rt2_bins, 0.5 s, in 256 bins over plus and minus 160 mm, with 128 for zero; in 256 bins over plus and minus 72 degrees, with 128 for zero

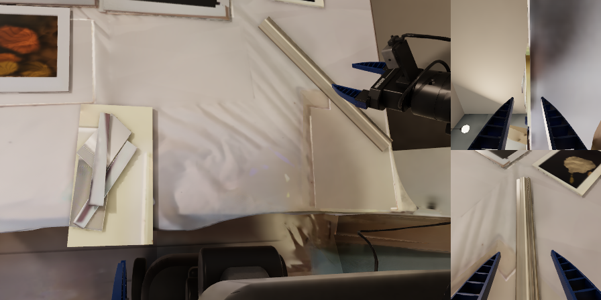R 455 -225 75, 52 48 -71, 68 -74 0, 74. L 62 275 6, 100 0 0, 0 0 -100, 40. Camera 146 192 703, 21 -19 -96, -4 -98 18

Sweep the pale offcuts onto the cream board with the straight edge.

1 128 128 128 128 128 128 67 128 128 128 128 128 128 154
